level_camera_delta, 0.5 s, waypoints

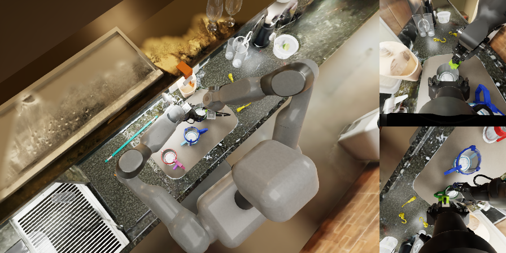R 107 1151 457, 1 96 26, -100 0 4, 30. L 65 1227 464, 50 77 38, 60 1 -80, 76. Camera 1272, 0 96 29, 100 0 0

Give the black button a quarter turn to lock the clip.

R502501500500485500470 L500500500500500500495
